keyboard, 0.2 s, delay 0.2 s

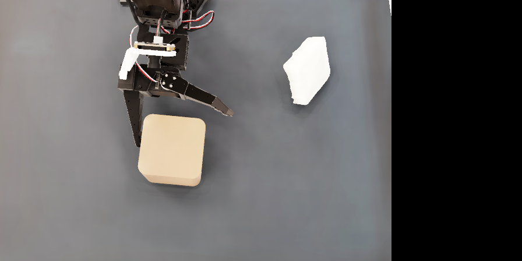R -51 484 110, -11 16 -98, -99 5 12, 104. Camera 551, 1 97 24, 100 -1 0

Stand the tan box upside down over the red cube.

> a3 r9 w5 i6
